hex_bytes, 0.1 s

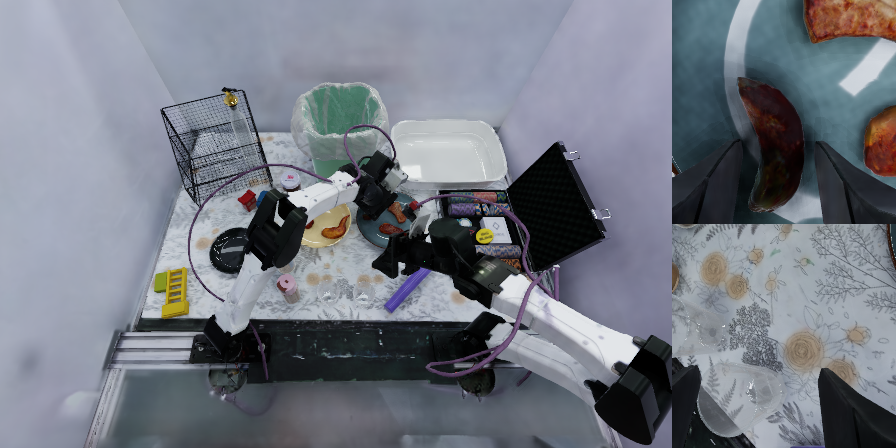R 107 698 306, -70 52 50, 72 46 52, 60. L 102 813 514, 38 87 31, 63 0 -78, 36. Camera 848, -2 87 50, 100 2 0

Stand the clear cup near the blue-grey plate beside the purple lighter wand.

7FB8018027F97F58075A88017FC7F780680A80397D
